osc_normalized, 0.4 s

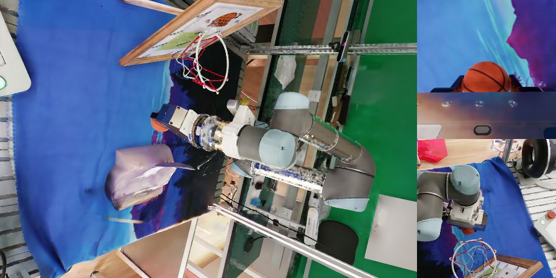R 530 2 69, 0 0 -100, -92 39 0, 61. Camera 990 -37 579, -81 10 -58, -59 -18 79

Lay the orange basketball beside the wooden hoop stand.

[0.024, 0.000, -0.171, 0.000, -0.003, 0.006, 0.06]
